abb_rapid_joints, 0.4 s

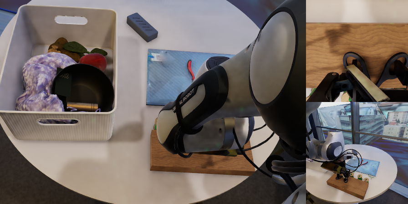R joints -10 9 9 -158 -10 168 8, 382 6 46, 0 0 -100, -1 100 0, 59. Camera -26 190 847, 56 -9 -83, 3 -99 13
MoveAbsJ [-10.3,9.2,8.7,-158.5,-10.5,168.3,7.8], vmax, fine, tool0;
g_MoveTo 59.5;

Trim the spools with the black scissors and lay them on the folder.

MoveAbsJ [-11.2,8.4,9.8,-158.4,-9.2,167.0,6.8], vmax, fine, tool0;
g_MoveTo 8.0;
